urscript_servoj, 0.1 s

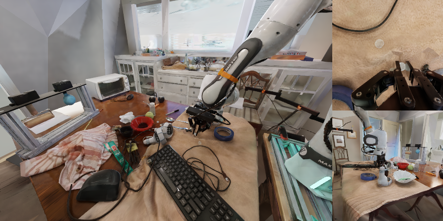R joints -3 16 3 -143 27 163 67, 484 14 35, 8 17 -98, 100 -5 8, 16. Camera 360 544 498, 46 -73 -51, -85 -52 -2
servoj([-0.0445, 0.2827, 0.0581, -2.4965, 0.4731, 2.8431, 1.1663])
rq_move(208)

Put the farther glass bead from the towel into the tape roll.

servoj([-0.0520, 0.0803, -0.0294, -2.5458, 0.2754, 2.5772, 1.1288])
rq_move(254)
